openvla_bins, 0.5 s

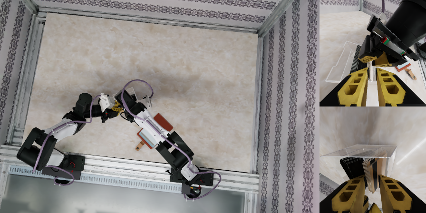R -149 0 1422, -25 -10 96, 29 94 17, 24. L -188 7 1392, 88 -12 45, 33 84 -42, 13. Camera 1451, 0 -18 -98

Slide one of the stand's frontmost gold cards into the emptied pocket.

128 127 128 127 125 127 66 128 128 130 128 129 129 37
